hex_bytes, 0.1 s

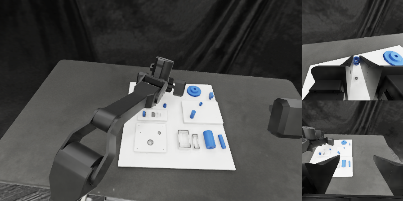R 301 261 187, 5 64 77, 100 0 -7, 86. L 63 482 493, 22 55 81, 96 1 -27, 12. Camera 547, 2 78 62, 100 -2 0

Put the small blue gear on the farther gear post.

8008008008008008000007EB80080D800800800EAE
